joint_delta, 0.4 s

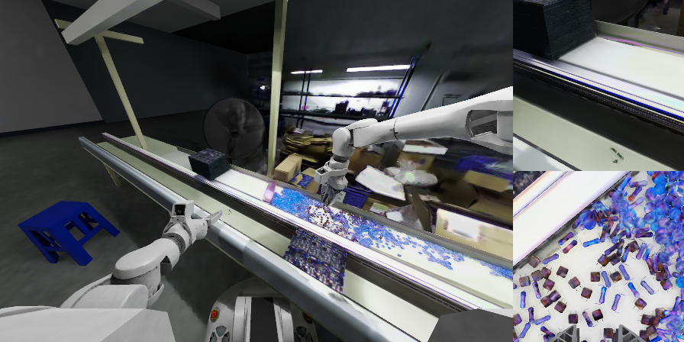R joints 42 -49 -133 -84 20 -8 66, 419 -321 216, 3 -3 -100, 95 32 1, 24. L joints 110 0 -2 -162 -1 60 -1, 311 239 256, 89 0 -46, 0 -100 0, 119. Base. Camera -116 26 709, 86 0 -51, 0 -100 0

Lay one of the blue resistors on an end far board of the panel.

R446536523559551437485499 B500500500
